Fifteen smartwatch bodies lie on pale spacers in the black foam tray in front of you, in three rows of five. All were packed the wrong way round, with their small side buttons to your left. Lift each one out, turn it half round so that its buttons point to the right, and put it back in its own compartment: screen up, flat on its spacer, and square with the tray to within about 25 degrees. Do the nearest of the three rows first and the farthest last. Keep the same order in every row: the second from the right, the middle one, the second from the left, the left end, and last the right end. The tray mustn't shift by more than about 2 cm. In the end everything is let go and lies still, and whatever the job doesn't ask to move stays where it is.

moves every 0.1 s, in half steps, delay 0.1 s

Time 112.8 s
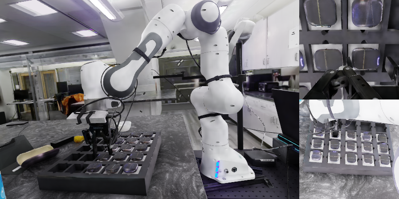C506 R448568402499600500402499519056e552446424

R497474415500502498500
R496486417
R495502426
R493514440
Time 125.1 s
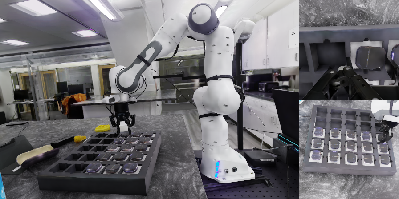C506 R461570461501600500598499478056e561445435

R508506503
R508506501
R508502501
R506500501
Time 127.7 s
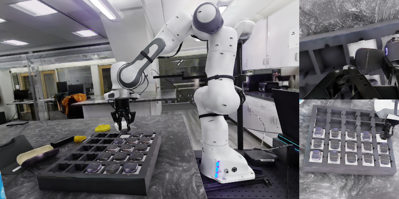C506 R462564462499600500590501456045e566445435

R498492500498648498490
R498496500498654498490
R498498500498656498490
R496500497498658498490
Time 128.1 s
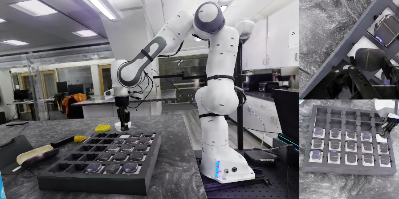C506 R462562463499600501538501407045e567445434

R496502497496660497490
R496502497496656499490
R496504497496616497490
R497506495496616499490
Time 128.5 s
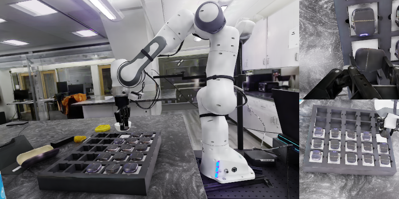C506 R462562463499600502463501407045e567445433

R497506495496626499490
R497506493496642499490
R495506493494652499490
R497508493494656499490
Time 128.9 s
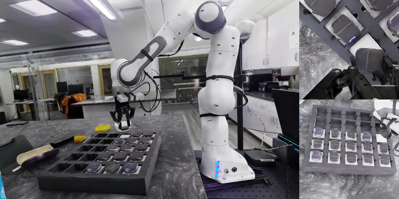C506 R462561463499600502414500449045e567445432

R497522493494626497490
R497532493494592497490
R497538491494562497490
R495540493494536497490
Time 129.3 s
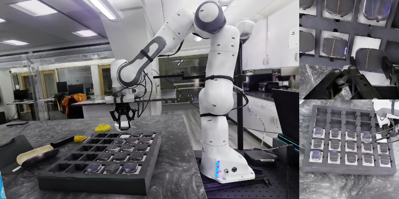C506 R463563463499600502400499507045e566445431

R491536495496520499490
R489534494496510499490
R489532494496506499490
R491530495
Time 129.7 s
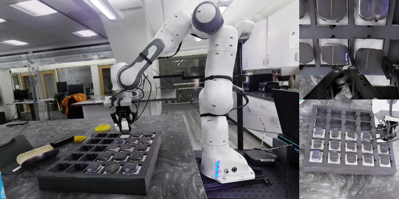C506 R463566463500600502402500518045e564445431

R491530495
R491526495
R489520494
R489516494
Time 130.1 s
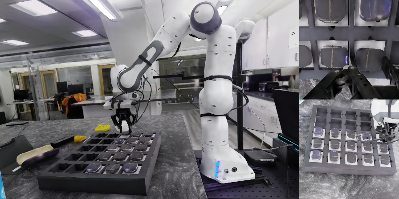C506 R463569463501600502402500518045e562445431

R489512494
R491510495
R491510495
R490510497
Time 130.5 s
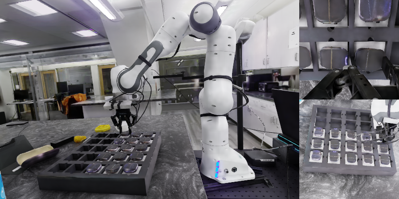C506 R463569463500600501402500519045e562445431

R492508499
R494504501
R494500501
R496498501
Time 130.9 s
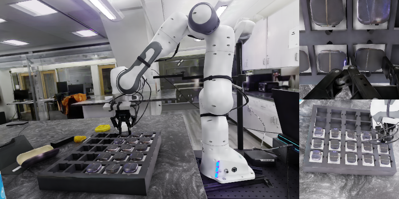C506 R462571462500600500402500520045e560445431

hold
hold
hold
hold
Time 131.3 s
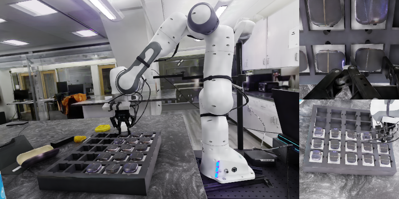C506 R461571462500600500402500520045e560445432

hold
hold
R502496500500498500514
R502494500500500500512
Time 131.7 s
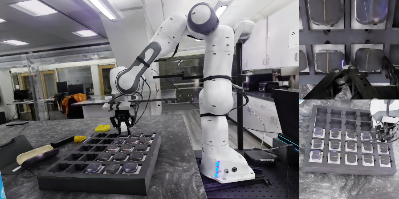C506 R461571462500600500402500519045e560445432

R502478500500500500512
R504462501
R512428490500500500533
R521398479500500500533
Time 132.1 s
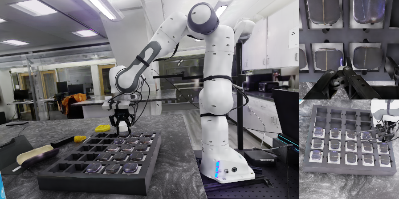C506 R461569463500600500402500519058e561445431

R532374462500500500531
R542364450500500500521
R547376446500502502511
R546394448
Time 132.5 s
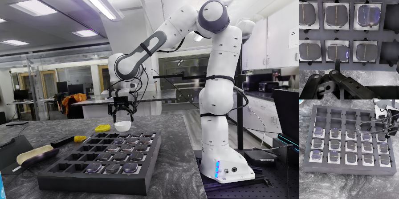C506 R463553459501600499401501517089e570445429

R536434463502506502500
R524466475502506500500
R517490484500508498500
R512502490500508498500
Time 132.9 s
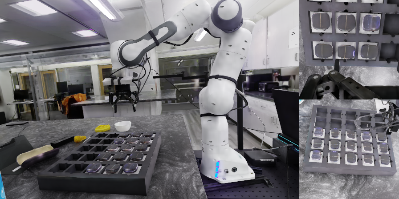C506 R467541454499600500401499516090e580445427

R511506492500508498500
R509504491500506498500
R509504493
R507502495
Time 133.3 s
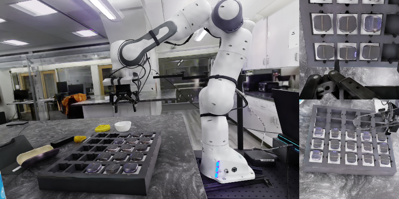C506 R467542453500600499402500518090e581446427

R506500501
R504498503
R503498505
R503498505
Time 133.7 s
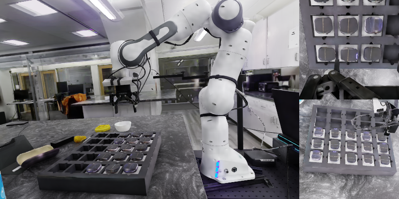C506 R468542453501600499402501519090e581446427

R503498505
hold
hold
hold
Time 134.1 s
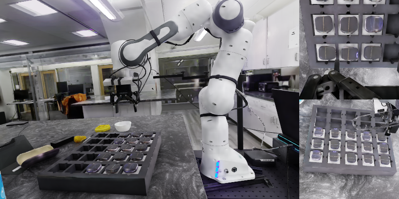C506 R468542453500600500402500519090e582446427

hold
hold
hold
hold
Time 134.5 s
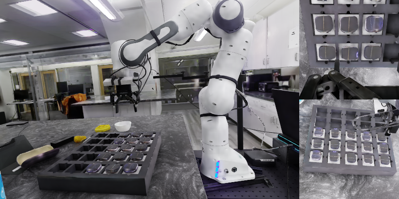C506 R468542453500600500402500519090e582446427

hold
hold
hold
hold
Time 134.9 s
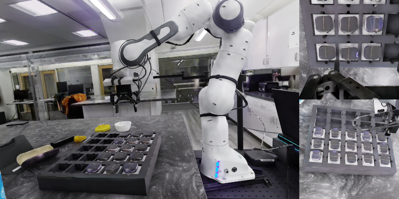C506 R468542453500600500402500519090e582446427

hold
hold
hold
hold
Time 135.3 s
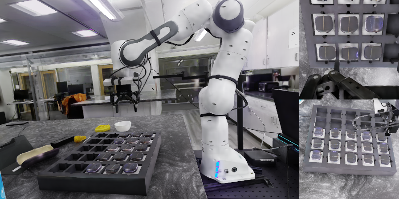C506 R468542453500600500402500519090e582446427

done
